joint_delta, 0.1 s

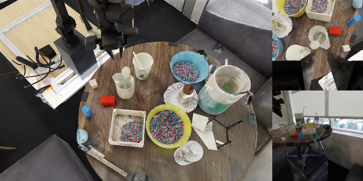R joints 3 95 89 -65 8 43, 368 -7 194, 33 -12 -94, -64 -76 -12, 25. Camera 703 -281 744, -30 34 -89, 75 66 1

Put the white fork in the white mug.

R504496491511499489501
